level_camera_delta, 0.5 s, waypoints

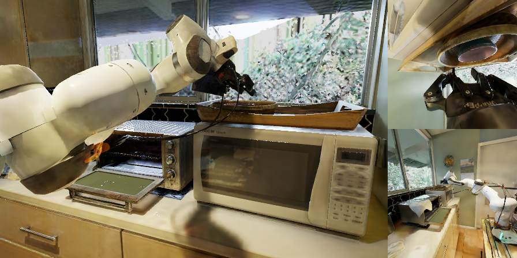R 184 23 838, 68 56 47, -52 -9 85, 53. Camera 434, 0 18 98, 100 1 0

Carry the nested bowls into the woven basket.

R467464474497500503535
